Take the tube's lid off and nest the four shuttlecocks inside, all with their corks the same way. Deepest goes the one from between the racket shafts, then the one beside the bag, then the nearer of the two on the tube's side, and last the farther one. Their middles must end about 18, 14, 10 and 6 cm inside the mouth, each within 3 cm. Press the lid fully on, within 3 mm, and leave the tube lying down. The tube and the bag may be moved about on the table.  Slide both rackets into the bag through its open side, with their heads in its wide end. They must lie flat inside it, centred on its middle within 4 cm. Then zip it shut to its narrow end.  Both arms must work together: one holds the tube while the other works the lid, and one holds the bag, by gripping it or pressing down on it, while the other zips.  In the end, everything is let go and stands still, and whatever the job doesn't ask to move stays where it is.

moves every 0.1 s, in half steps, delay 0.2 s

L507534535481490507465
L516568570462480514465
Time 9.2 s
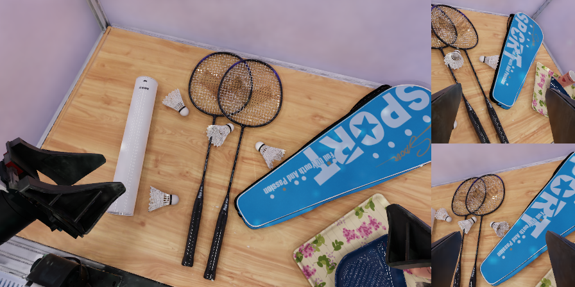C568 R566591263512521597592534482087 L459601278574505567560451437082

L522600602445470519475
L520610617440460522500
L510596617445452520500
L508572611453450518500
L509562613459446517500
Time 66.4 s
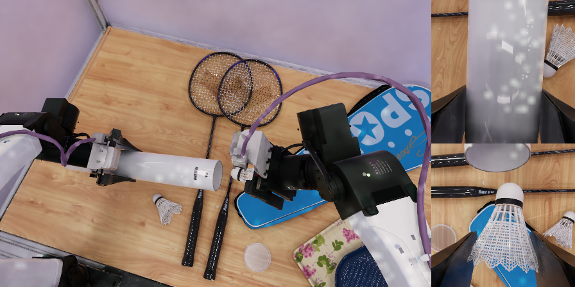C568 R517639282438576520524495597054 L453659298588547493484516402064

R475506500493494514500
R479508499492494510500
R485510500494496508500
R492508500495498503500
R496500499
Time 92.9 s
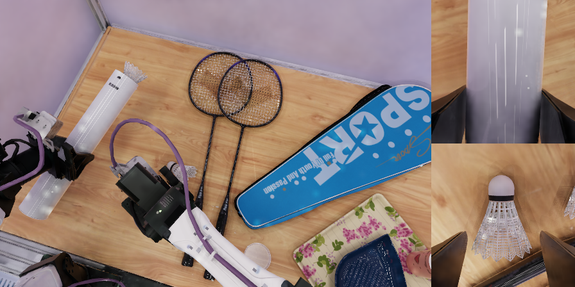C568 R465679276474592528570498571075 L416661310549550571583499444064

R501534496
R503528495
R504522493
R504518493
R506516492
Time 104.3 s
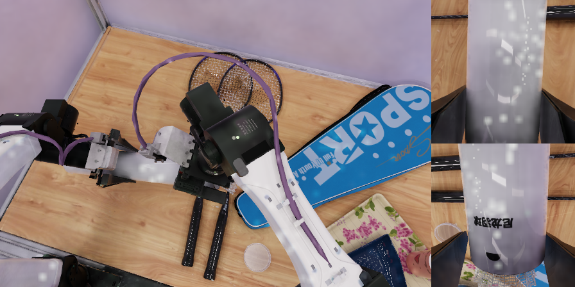C568 R496646285473596507520498598074 L454658297589544493486514402064

R524504498498502492500 L491512506504500507500
R552478493501502502500 L491512506504500507500
R575446487504502514500 L491510506504500507500
R591420483506502523500 L491510506503500505500
R589386485515502533500 L493508506502500506500
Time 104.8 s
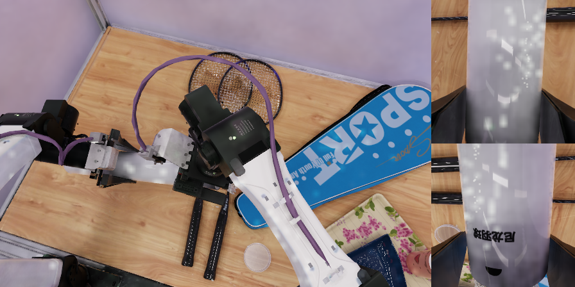C568 R502648283474597502521503598074 L454658297589545494485515402064

R533420500520508530500 L466508513497474505500
R481476507516514521500 L438508522490448503500
R429542521509524510500 L413506529487426499500
R397580533505534505500 L407498539487416499500
R387588542507542502500 L410498544487416497500
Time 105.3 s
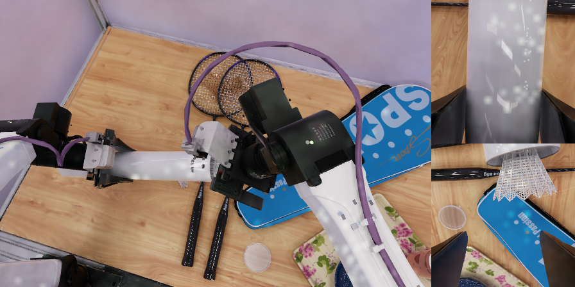C568 R507642282464593509529502596074 L444660299588546513509511401064

R392594553508548500500 L409500547486414495500
R403594563508550498500 L405502549486412495500
R408590567510552497500 L402500551486410495500
R415578580510540497500 L398498553486410495500
R419560594513528501500 L395496556489408497500
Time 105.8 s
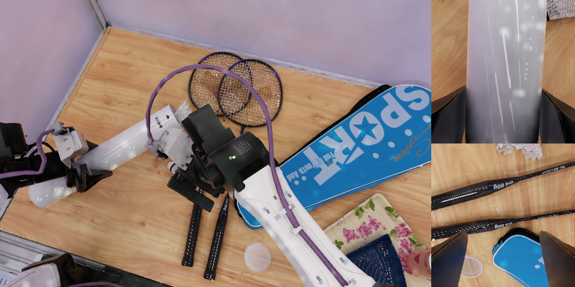C568 R489661285469594513547503588074 L429661303573548548554503416064

R444522579516518504500 L421496545493432498500
R474500550513514503500 L449494534498456501500
R495484522510510499500 L471490524502478501500
R497476519511508501500 L480492518505488503500
R497476519511506501500 L483492515505492505500
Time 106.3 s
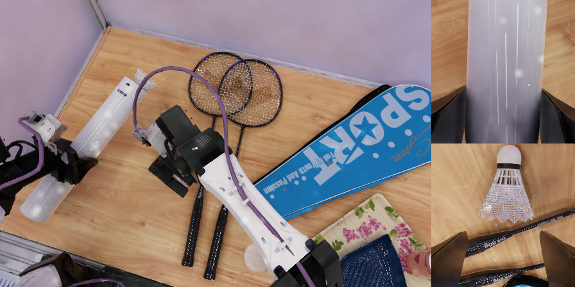C568 R479672295471594517555502583074 L418662308553552567580495440064

R496478518511504501500 L485492514507494504500
R496478516511504501500 L487494512507494504500
R497482511509502502500 L490494509505496505500
R496486509 L495498503
R495486505
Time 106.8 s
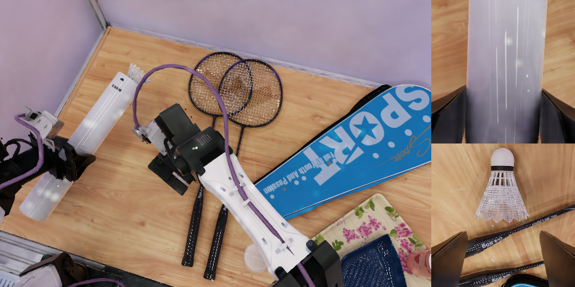C568 R480671296472594521557499582074 L416661309550551570582497443064

R496488501
R496488501
R498488499 L503502497
R499490498
R499490498
